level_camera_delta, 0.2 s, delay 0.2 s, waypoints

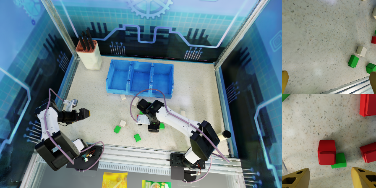R 88 889 252, 8 100 -1, 10 0 100, 53. L -334 861 294, 54 80 27, 82 -57 6, 96. Camera 980, 1 89 46, 100 -1 0

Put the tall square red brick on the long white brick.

R509533497500500500501 L501500499500500500500
